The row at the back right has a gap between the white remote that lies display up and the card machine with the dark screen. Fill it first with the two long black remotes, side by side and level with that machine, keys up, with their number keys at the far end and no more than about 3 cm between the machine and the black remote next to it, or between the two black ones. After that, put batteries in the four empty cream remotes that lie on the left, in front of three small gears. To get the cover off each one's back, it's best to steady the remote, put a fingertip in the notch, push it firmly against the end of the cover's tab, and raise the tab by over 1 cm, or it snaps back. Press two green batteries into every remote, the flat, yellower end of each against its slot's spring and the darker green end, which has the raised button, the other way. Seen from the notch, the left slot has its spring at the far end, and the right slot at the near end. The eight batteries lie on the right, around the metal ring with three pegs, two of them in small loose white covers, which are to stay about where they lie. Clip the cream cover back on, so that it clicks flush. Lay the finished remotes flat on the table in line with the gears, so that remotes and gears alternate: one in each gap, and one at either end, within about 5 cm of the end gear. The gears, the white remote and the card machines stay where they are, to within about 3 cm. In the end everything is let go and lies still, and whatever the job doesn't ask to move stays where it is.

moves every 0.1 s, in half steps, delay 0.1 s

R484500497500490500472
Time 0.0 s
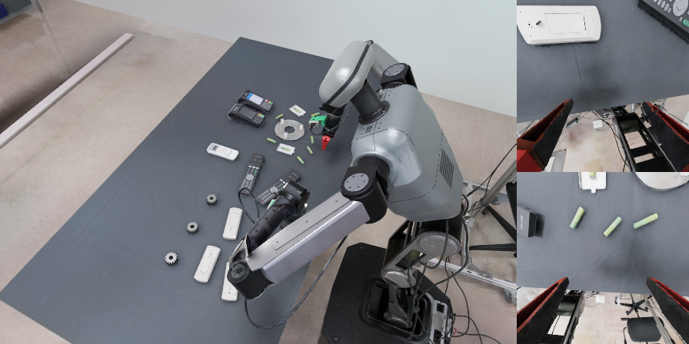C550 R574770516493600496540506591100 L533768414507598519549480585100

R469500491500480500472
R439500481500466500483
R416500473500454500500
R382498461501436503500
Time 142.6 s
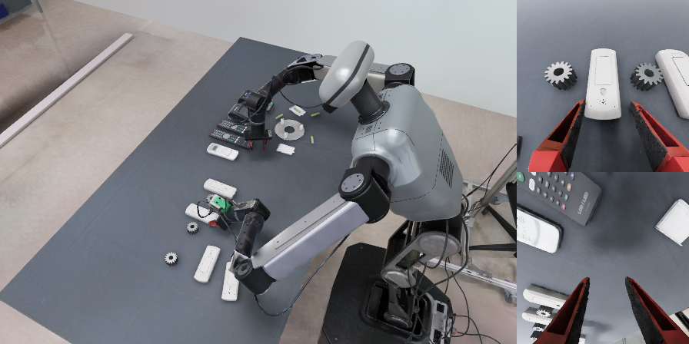C550 R501775508501600491600500509044 L461787437432565534545499589065

L507440473493476485500
L509444463487456466500
L499454466488442456500
L495466473492436449500
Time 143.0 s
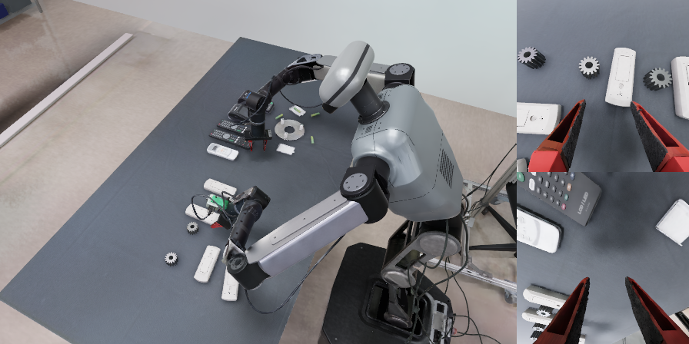C550 R501775508501600491600500509044 L464779428442581511517499598065

L490480463498428451500
L484482454504422457500
L487486445507418467500
L489488441509412475500
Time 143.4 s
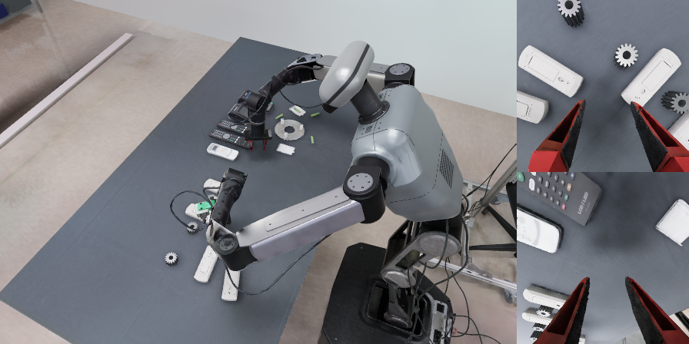C550 R501775508501600491600500509044 L464777419472595489463500593065

L488490437507410486500
L487492434507410492500
L491496440506420496500
L493500442506430496500
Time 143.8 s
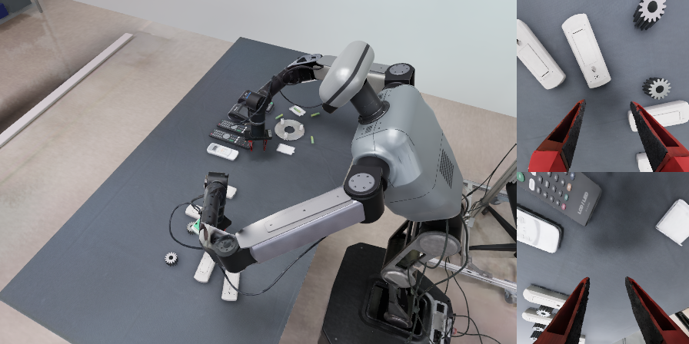C550 R501775508501600491600500509044 L463776408489598483416500554065

L494516458503448497500
L493528466503462499500
L500532483501482498500
L503528491
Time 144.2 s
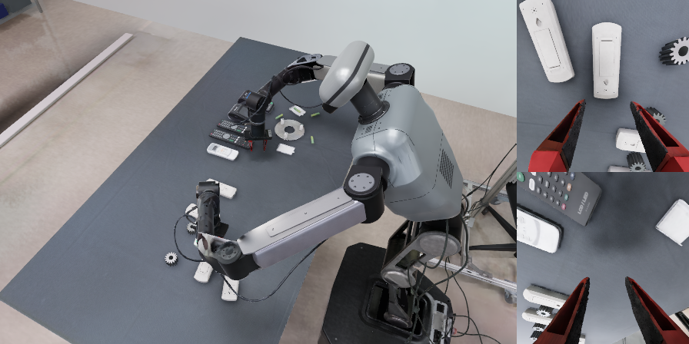C550 R501775508501600491600500509044 L462779403495598483405500530065

L501516498
L500508500
hold
hold
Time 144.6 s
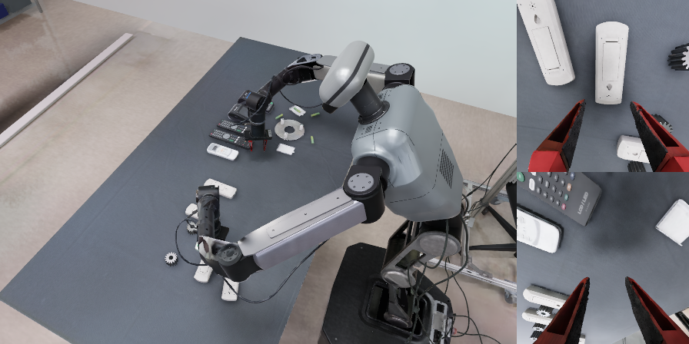C550 R501775508501600491600500509044 L462781402495598482404501529065

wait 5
L497514501
L496528499
L501542498
L503548499
L504542501
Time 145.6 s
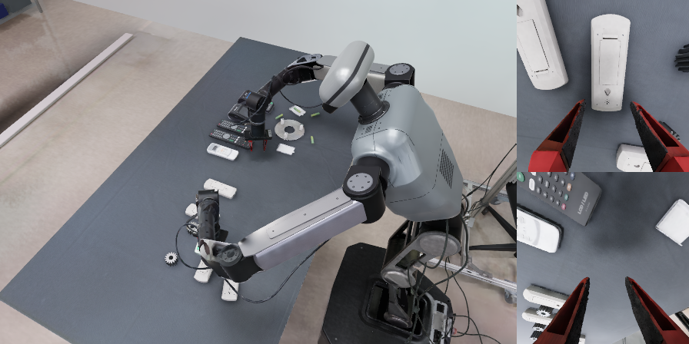C550 R501775508501600491600500509044 L461788401495598482404500529065

L504530501
L502514501
L500504500
hold
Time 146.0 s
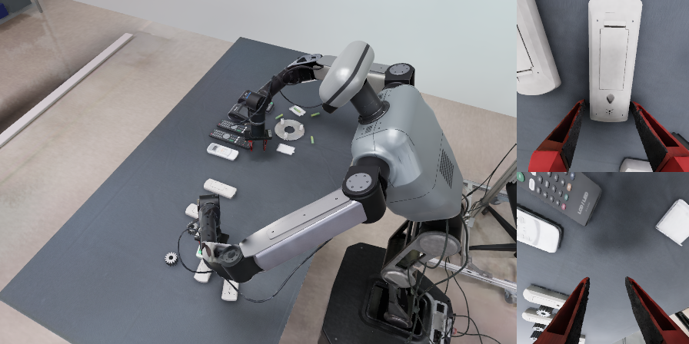C550 R501775508501600491600500509044 L462792401495598482404501529065

hold
L499500502500500500460
L499500502500500500460
L500500500500500500460
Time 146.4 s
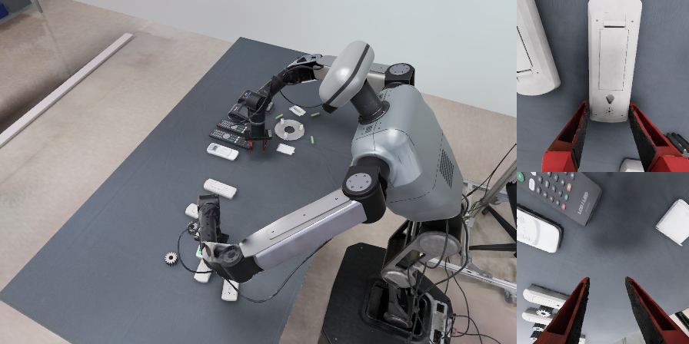C550 R501775508501600491600500509044 L462792401495598482404501529048

L500500500500500500460
L500500500500500500460
L500500500500500500460
hold
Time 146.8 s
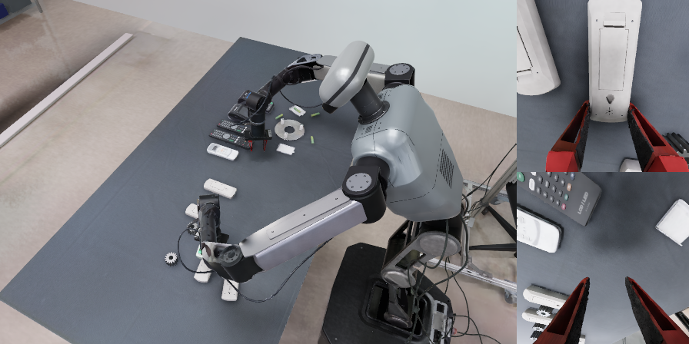C550 R501775508501600491600500509044 L462792402495598482404501529048

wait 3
L500486500
L501474498500498500490
L504450501500504500490
L503430503500510500490
L515444529499540502490
L527464552501566503490
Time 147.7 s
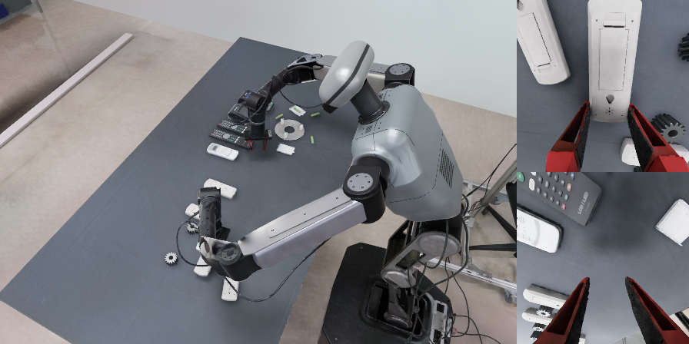C550 R501775508501600491600500509044 L463782405493598483409500541048

L547488571500580500490
L555498580500586500490
L558502584500590500490
L558502582500588500490
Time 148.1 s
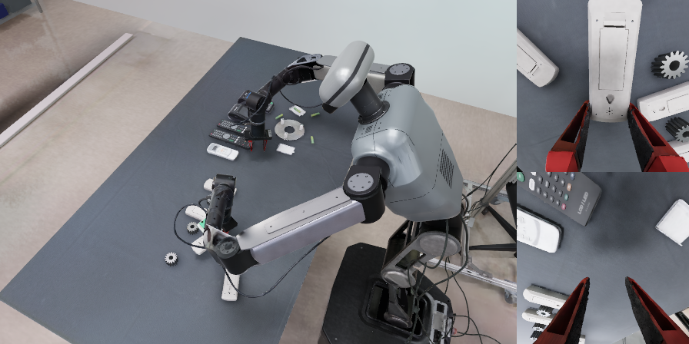C550 R501775508501600491600500509044 L472781419485598490448500585048

L556500583500588500490
L556500583501588498490
L556500583501588498490
L556500583502586501490
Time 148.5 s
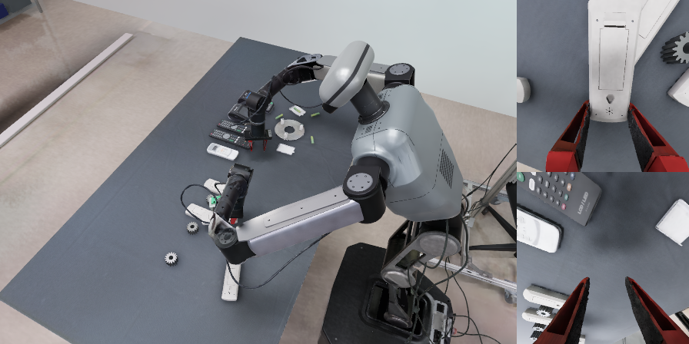C550 R501775508501600491600500509044 L481781434483598500509502600048

L555500585502586501490
L555500585503586499490
L556500583501586498490
L557500581501586498490
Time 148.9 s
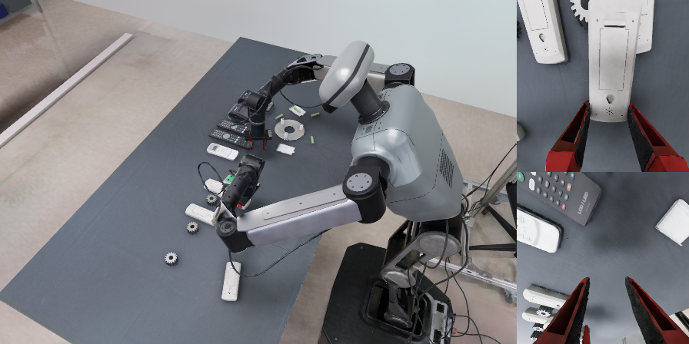C550 R501775508501600491600500509044 L491781450486598510566502575048

L555500579501582498490
L552498577501578498490
L545504566501566498490
L544510557501558498490
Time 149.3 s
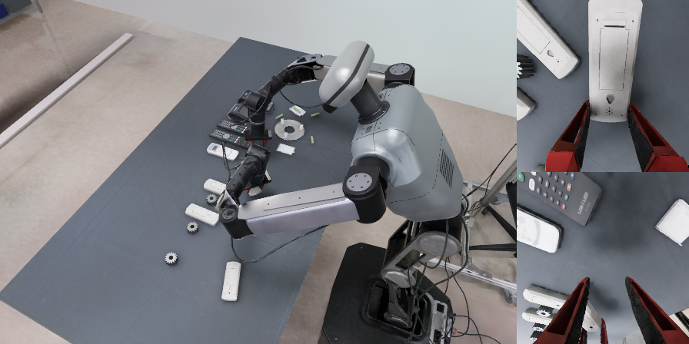C550 R501775508501600491600500509044 L500781464494599516596501528048

L529526538501538498490
L521540524501522498490
L507544509498508499490
L504542501
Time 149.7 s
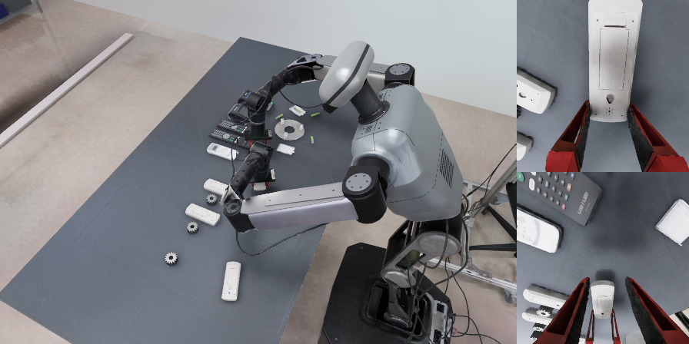C550 R501775508501600491600500509044 L504787469498599516600501508048

L504532501
L502524501
L502512501
L503506499
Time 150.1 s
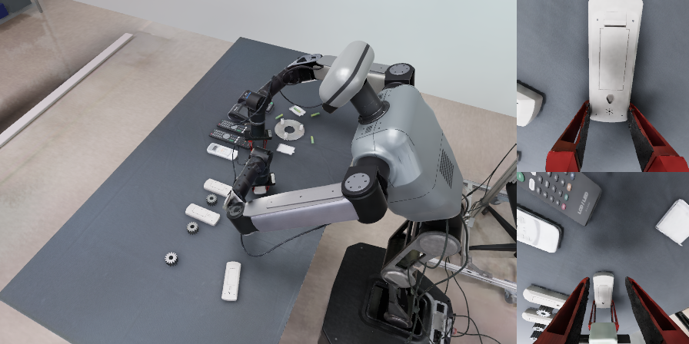C550 R501775508501600491600500509044 L504792470498599517600501508048

L503504497
L503504497
L503504497
L503504497
L503504497
L503504499
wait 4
L501502498501500498514
L501502498501500498514
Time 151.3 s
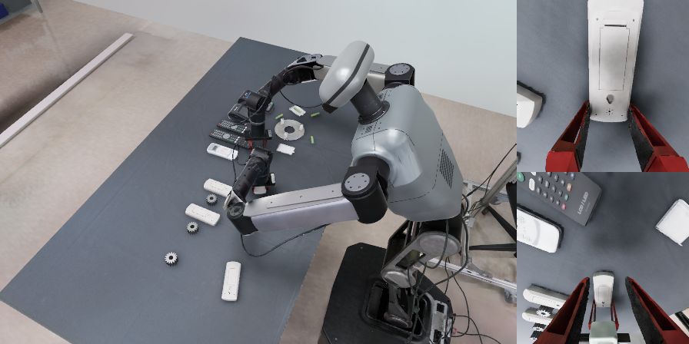C550 R501775508501600491600500509044 L504792470498599517600501508049

L501502498500500500513
L503502497
L503502497
L503502497
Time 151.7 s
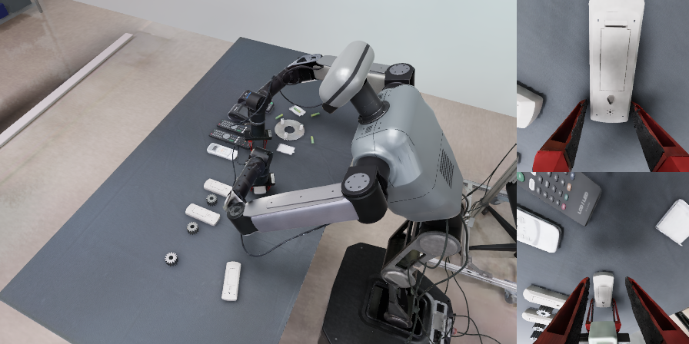C550 R501775508501600491600500509044 L504792470498599517600501508061

L504502499
L503500499509500499500
L503500497517500500500
L501500496537498502500
L494498494551498505500
L490498486557498505500
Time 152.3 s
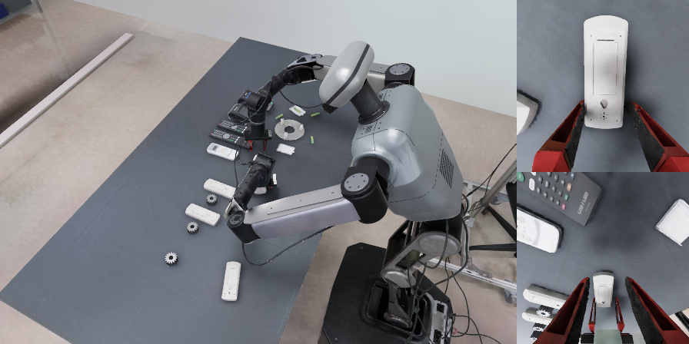C550 R501775508501600491600500509044 L506792473497591541600500507061

L486496485559498506500
L486496485551498505500
L485498482540498506500
L486498487526498505500
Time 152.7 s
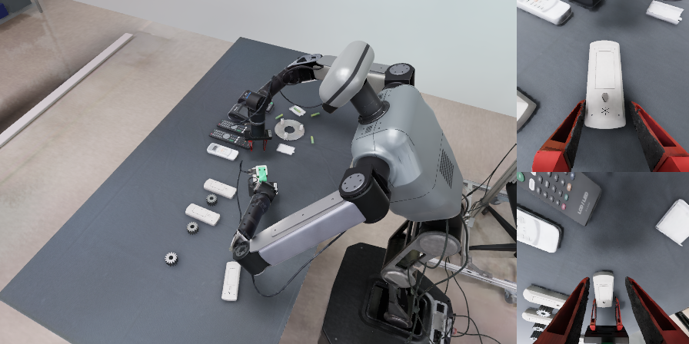C550 R501775508501600491600500509044 L505791473495570571600500508061

L489498490516498503500
L487496495508498503500
L487496495
L488494498
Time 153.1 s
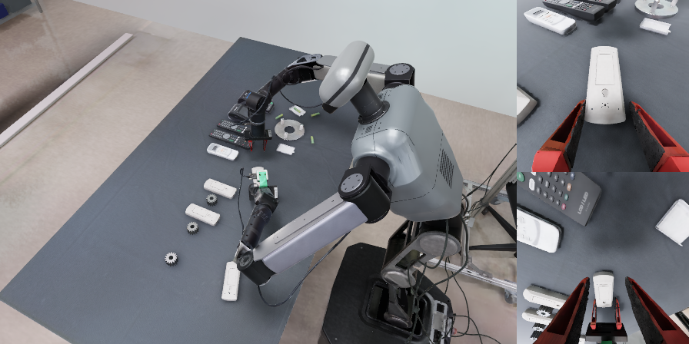C550 R501775508501600491600500509044 L506791472494564576600499508061

L488494498
L488494498
L488494498
L492496497
L496496501
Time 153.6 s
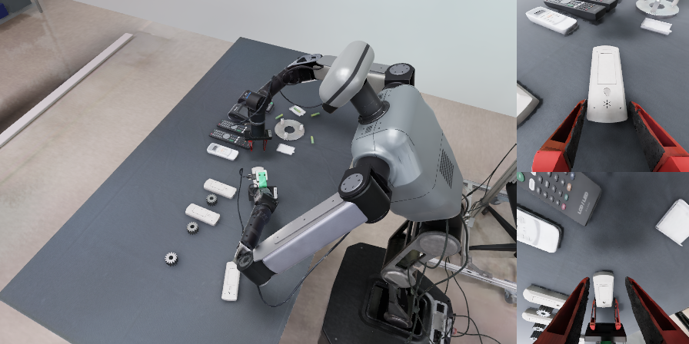C550 R501775508501600491600500509044 L505791471494564576600500509061

L499496502
L499496502
hold
L499498502500500500460
L501500503500500500460
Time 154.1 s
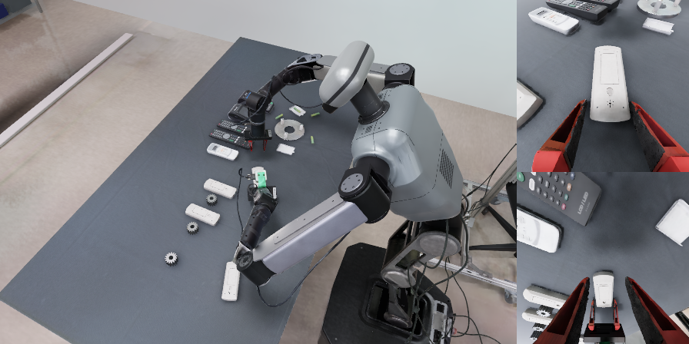C550 R501775508501600491600500509044 L504791471493564576600500509049

L502500501500500500460
L502500501500500500460
L502500501500500500460
L502500501500500500460
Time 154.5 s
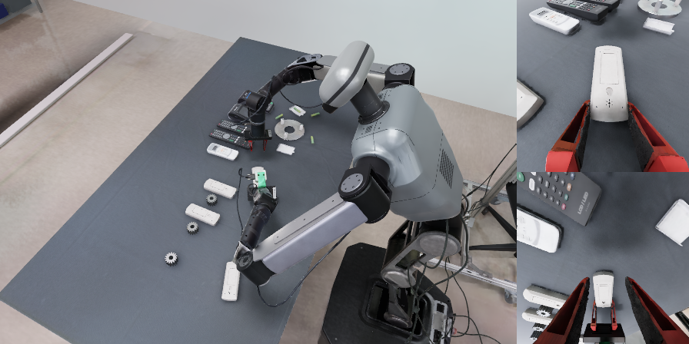C550 R501775508501600491600500509044 L504791471493564576600500509048

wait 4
R500500487
R502502475
R499500447504498501500
R498498427506498502500
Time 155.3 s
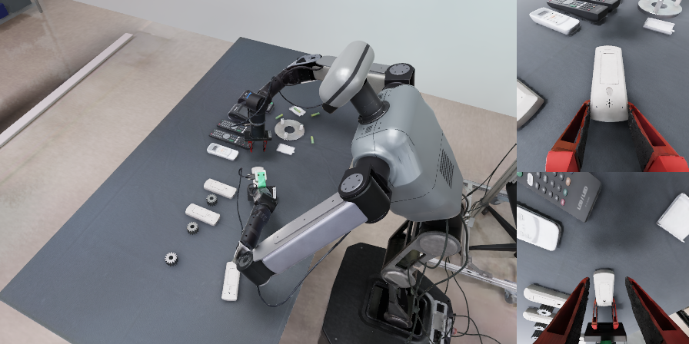C550 R501775505500600492600500506044 L504791471493565576600500509048

R498510427504496499500
R499522442
R500528468
R503526486
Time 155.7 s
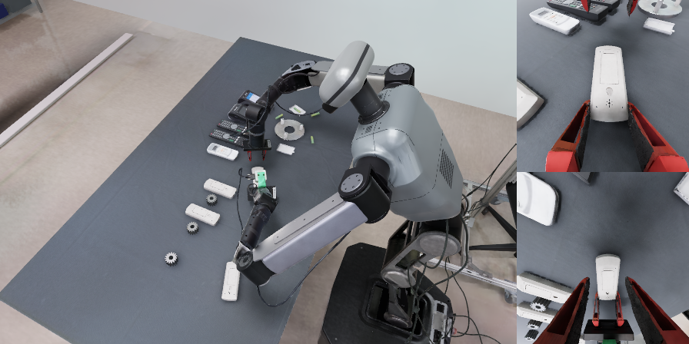C550 R500777493500600494600500509044 L504791471493565576600500509048

R503516497
R502508501
hold
hold
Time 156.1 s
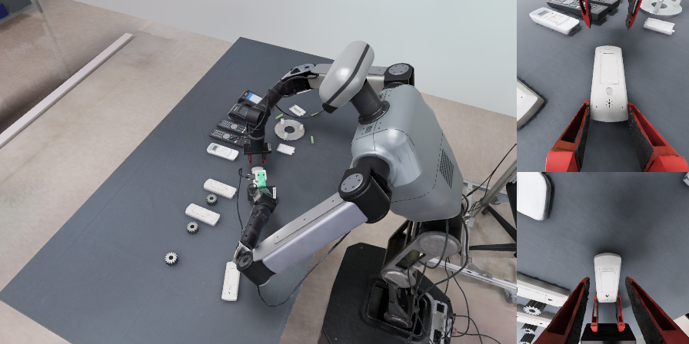C550 R501779493501600494600500509044 L504791471493565576600500509048

hold
R490510503504498501500
R482518504506498502500
R472530501508500501500
R468538495509498499500
R481536489
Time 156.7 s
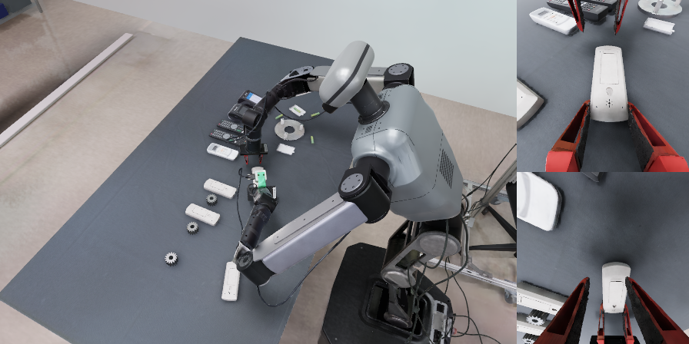C550 R495784496500600500600501509044 L504791471493565576600500509048

R494532485
R503522484
R503514486
R503504480
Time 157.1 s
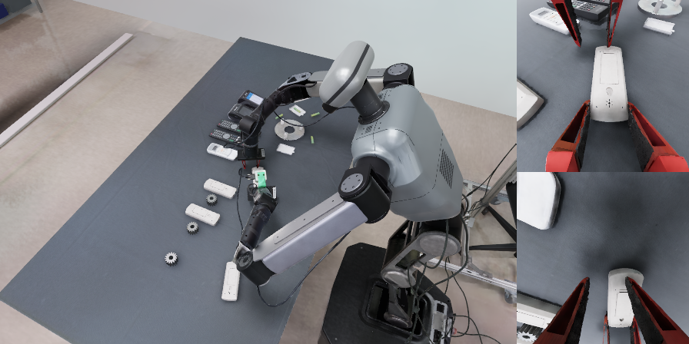C550 R495788494501600500600499510044 L504791471493565576600500509048

R502500477
R501500479
R502500482
R503500484
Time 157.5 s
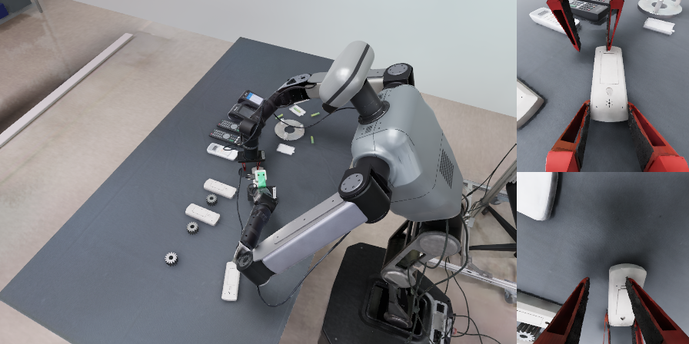C550 R495788493500600501600500509044 L504791471493565576600500509048

R503500484
R503500486
R503500484
R503500486
R501500485
R503500486
R502500488
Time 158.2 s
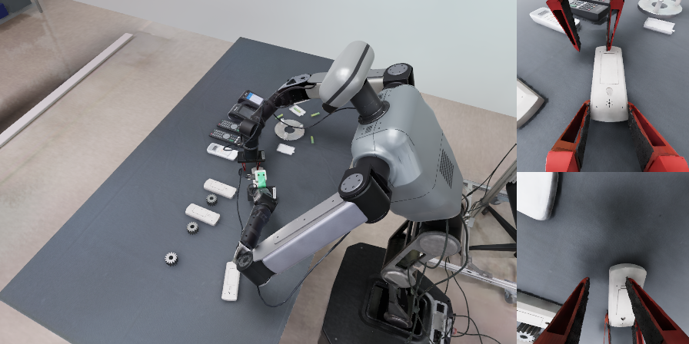C550 R494788492500600502600500509044 L504791471493565576600500509048

R502500488
R503502491
R503502491
R503500491
R503502492
R503502492
R503502492
R503502492
R503500492
R502496494
R501490496
R501486496
R501482496
R501482498
R501484498
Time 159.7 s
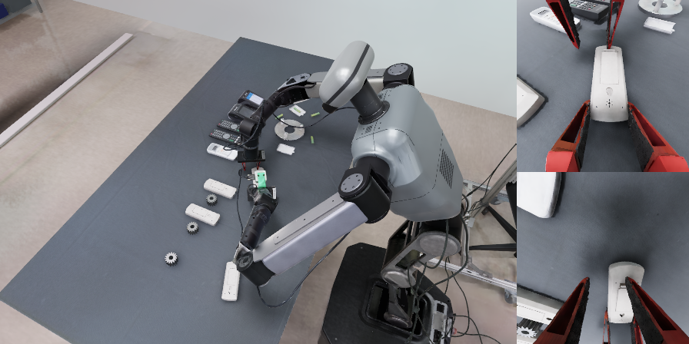C550 R495786492500600502600500509044 L504791471493565576600500509048

R498490506
R497492514
R497494522497502501500
R495496532
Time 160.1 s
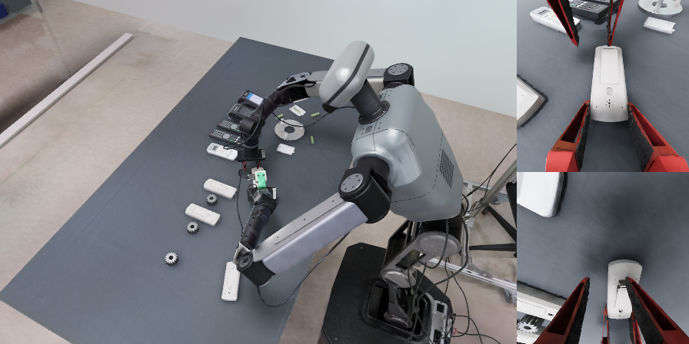C550 R495785492500600500600500510044 L504791471493565576600500509048

R494496536
R494496542
R505494542506504500500
R515494541506504500500
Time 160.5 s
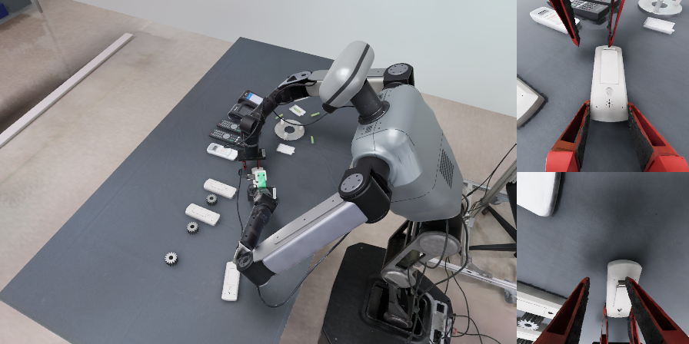C550 R496785492500600497599500511044 L504791471493565576600500509048

R527492537508504501500
R532492536508506503500
R521494526509506503500
R504496514509506503500
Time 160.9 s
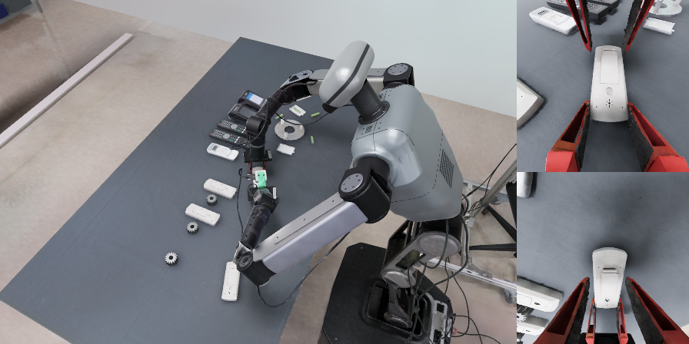C550 R503784488501600496599499511044 L504791471493565576600500509048

R495498509509504503500
R490498509508502503500
R488498523508504503500
R488498536509506503500
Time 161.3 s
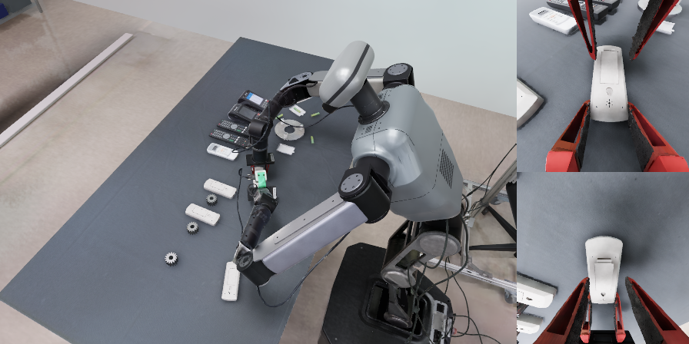C550 R504784484501600496599499512044 L504791471493565576600500509048

R488498540509506503500
R487498542509504503500
R486498542509504503500
R486498542509506503500
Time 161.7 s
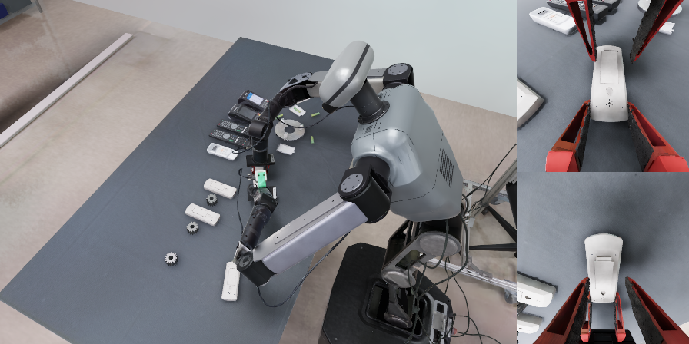C550 R503784484501600497599499511044 L504791471493565576600500509048

R489496532506504502500
R492498523
R494498517
R497498508
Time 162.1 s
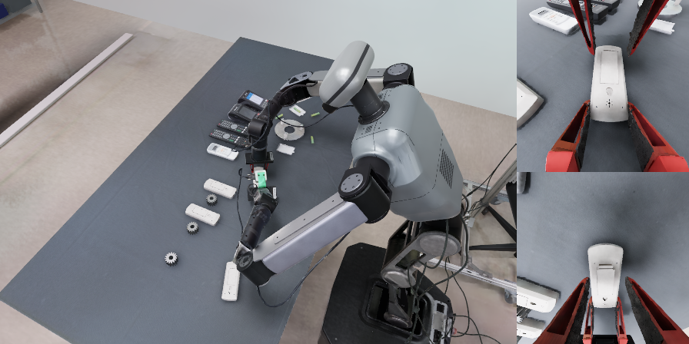C550 R502784487500600499600500510044 L504791471493565576600500509048

hold
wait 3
R499506497
R497514497
R499518496
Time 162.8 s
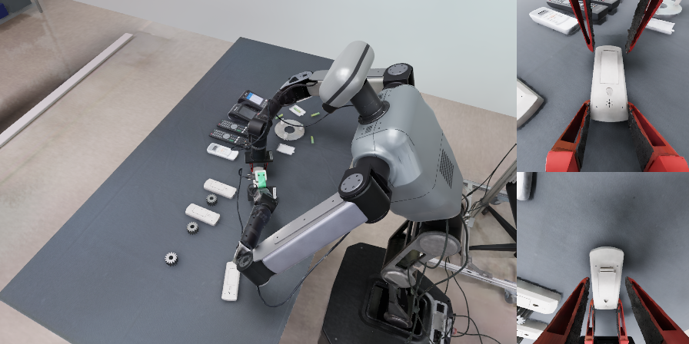C550 R501784489500600500600500509044 L504791471493565576600500509048

R505518493
R505514491
R503508492
R503504492
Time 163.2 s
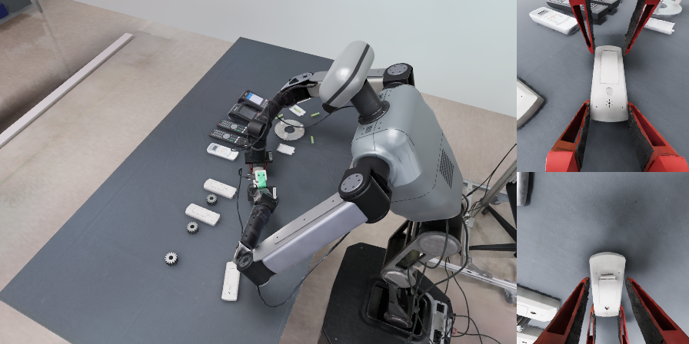C550 R502786489500600501600500509044 L504791471493565576600500509048

R501504492
R503504492
R503504492
R502502494
R501502496
hold
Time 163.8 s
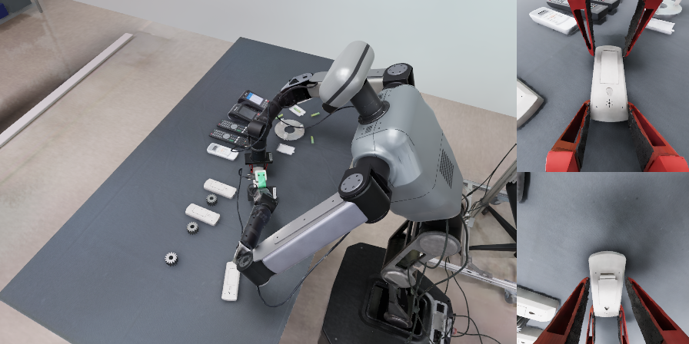C550 R502787489500600500600500509044 L504791471493565576600500509048

R501500498500500500473
R500500500500500500473
R500500500500500500484
R500500500500500500494
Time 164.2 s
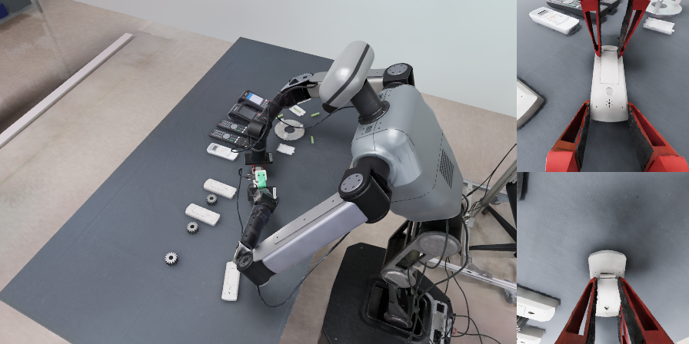C550 R502787488500600500600500509024 L504791471493565576600500509048

R500500500500500500494
R500500500500500500494
R500500500500500500504
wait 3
R501488503
R501476504
R523470506
R544466507502498501500
R568484513
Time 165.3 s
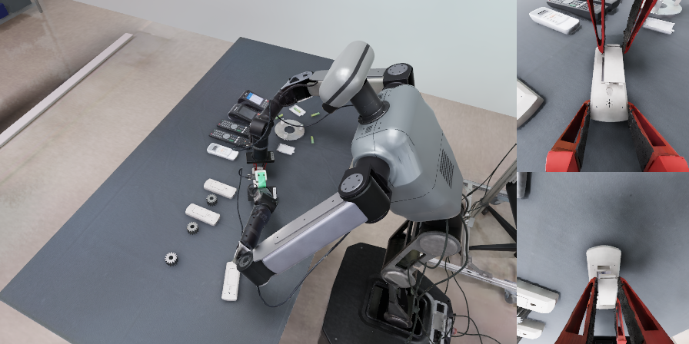C550 R506782486500600499599501511024 L504791471493565576600500509048

R579500523503498499500
R560524521
R539542516499500497500
R518548508
